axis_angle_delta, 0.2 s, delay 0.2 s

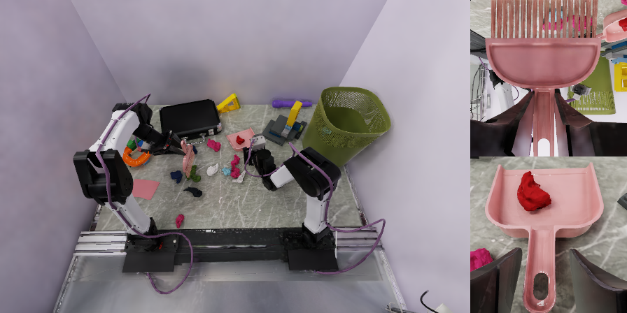R 403 -90 41, 91 30 -28, 31 -95 2, 52. L 308 193 189, -7 -58 -81, 99 -15 2, 22. Camera -122 7 858, 52 -3 -86, -2 -100 2

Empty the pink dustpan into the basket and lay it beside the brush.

right position: 0.5 0.4 -0.4; rotation: 0.79 -0.62 0.00 1.9; gripper: 5.2
left position: 0.0 0.0 0.0; rotation: 0.17 -0.92 -0.36 0.2; gripper: 0.0
